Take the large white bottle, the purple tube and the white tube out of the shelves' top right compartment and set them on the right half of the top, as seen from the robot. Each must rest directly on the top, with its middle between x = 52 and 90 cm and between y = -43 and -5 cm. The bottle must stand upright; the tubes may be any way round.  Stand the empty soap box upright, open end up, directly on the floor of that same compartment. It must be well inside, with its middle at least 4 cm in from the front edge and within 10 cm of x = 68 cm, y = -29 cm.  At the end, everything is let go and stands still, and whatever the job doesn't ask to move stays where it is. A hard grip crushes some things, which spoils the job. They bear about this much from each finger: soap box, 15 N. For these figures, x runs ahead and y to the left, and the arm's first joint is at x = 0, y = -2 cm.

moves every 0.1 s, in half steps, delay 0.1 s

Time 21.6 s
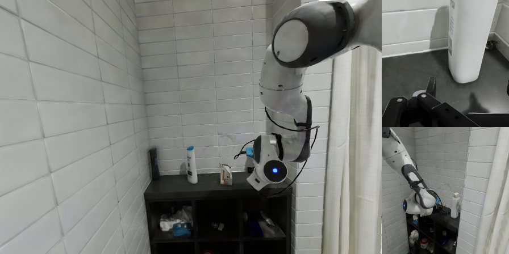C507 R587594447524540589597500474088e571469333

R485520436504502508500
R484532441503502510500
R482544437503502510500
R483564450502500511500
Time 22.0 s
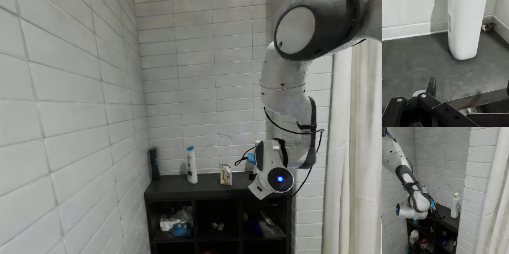C507 R584599436523543588597502474088e570468331

R485578464502500511500
R488590479503500510500
R492602494503498510500
R494610505503498510500
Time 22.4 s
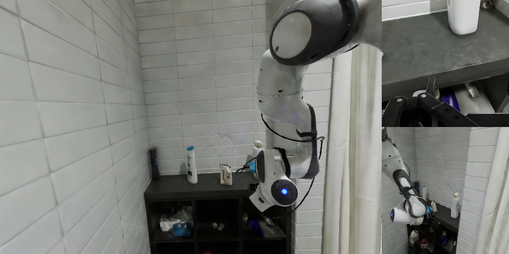C507 R582609429521546586596506473088e567471332

R492616517502498511500
R493588522503496510500
R491590526503496510500
R491594526503496510500
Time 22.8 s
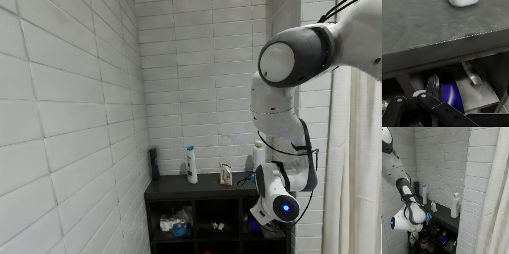C507 R582622427520548585596508473088e564480338

R488606523502496511500
R490586520501496508500
R491594518500496510500
R491598518500496510500
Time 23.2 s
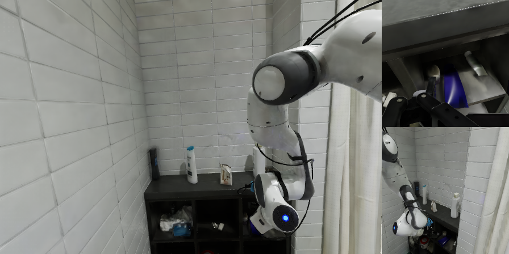C507 R581633428519550585596510473088e562489342

R488608519500494513500
R491590518502496511500
R493596520502496511500
R492600521500496510500
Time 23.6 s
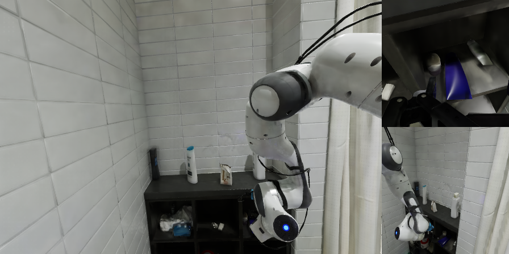C507 R581644428517552584596512474088e562498346

R490604523500496510500
R493590520501496508500
R495584524501496508500
R497574528501496508500
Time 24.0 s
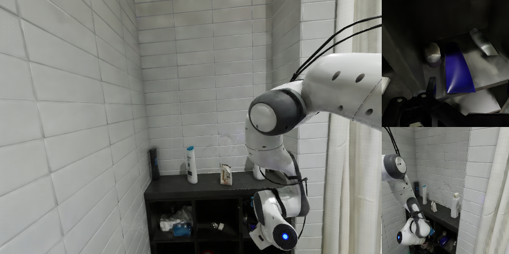C507 R580654430515554583596513474088e563507350

R494568531501496508500
R496562529501496508500
R496556525500498507500
R496552519500498507500e499556504
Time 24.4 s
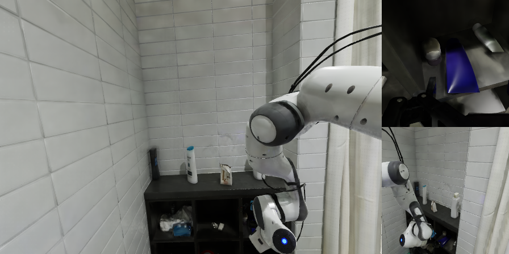C507 R580660433514553583596514475088e564513352

R496548515500498507500e496552502
R496546515500498507500
R499544514
R502542514
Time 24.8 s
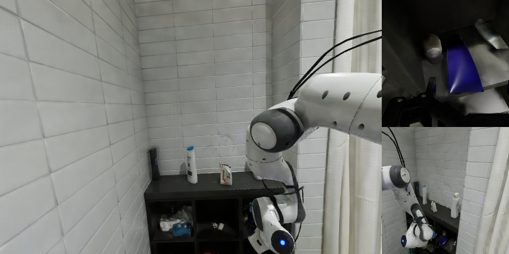C507 R579664435514554583595515475088e564517352

R504536511
R504530508
R504526505
R504524505
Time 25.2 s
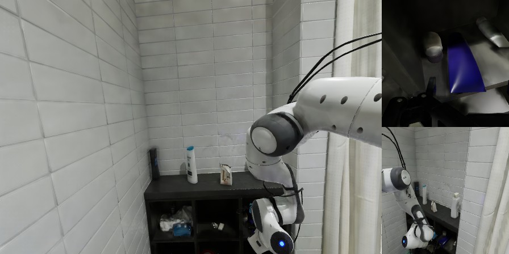C507 R579666436513554583595516475088e565519353

R505522504
R505522504
R503520502
R502516501
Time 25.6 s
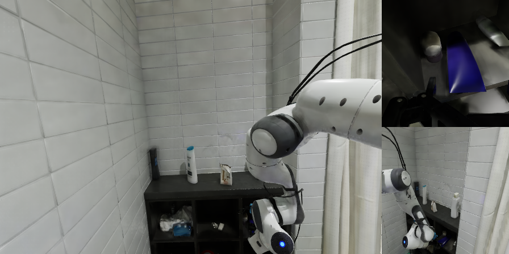C507 R580667436513554583595517474088e565521353

R497508500
R496502502
R494496501
R497494500
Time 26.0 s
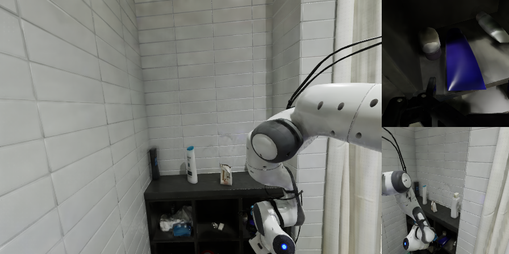C507 R580669437512554583595518475088e565523353

R498494499
R500494497
R500496497
R500496497
R501496496
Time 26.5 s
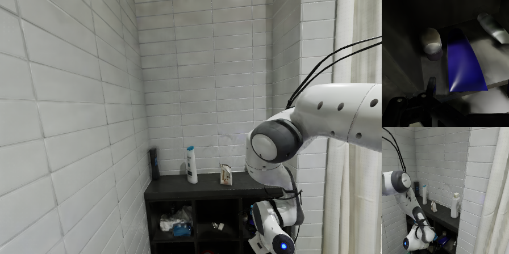C507 R580669437511554583595518476088e565524353

R502496497
R502496497
R503512510500498500500
R503526522500496500500
R504546538500494500500
R506562552500492500500
R508560546
R510560547
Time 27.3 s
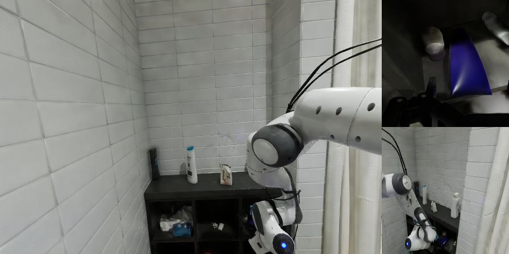C507 R580672441509554584596517479088e566527353

R508556543
R503550542e526570502
R501542536
R502538531
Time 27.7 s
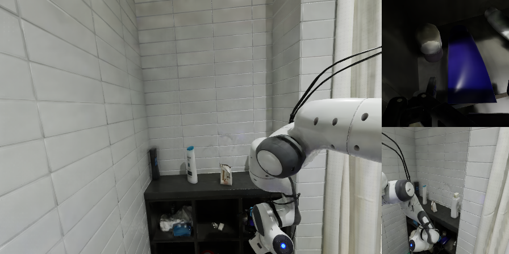C507 R581677445508554584596518479088e569534354

R501534528
R505532526
R508532526
R510530527
